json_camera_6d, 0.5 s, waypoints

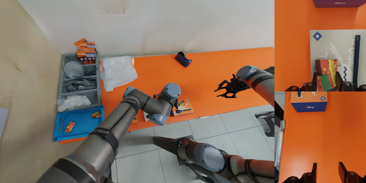R 619 14 742, -42 40 81, -17 -92 36, 41. L 131 115 714, -9 39 92, 19 91 -37, 35. Camera 777, 9 -38 -92
{"right": {"position": [0.619, 0.014, 0.742], "rotation": [-0.892, -0.010, -0.452, -0.174, -0.915, 0.363], "gripper": 0.041}, "left": {"position": [0.131, 0.115, 0.714], "rotation": [0.979, -0.139, 0.150, 0.186, 0.911, -0.369], "gripper": 0.035}}

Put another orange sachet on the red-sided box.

{"right": {"position": [0.619, 0.014, 0.742], "rotation": [-0.892, -0.010, -0.452, -0.174, -0.915, 0.364], "gripper": 0.040}, "left": {"position": [0.130, 0.120, 0.724], "rotation": [0.979, -0.138, 0.152, 0.186, 0.910, -0.370], "gripper": 0.053}}
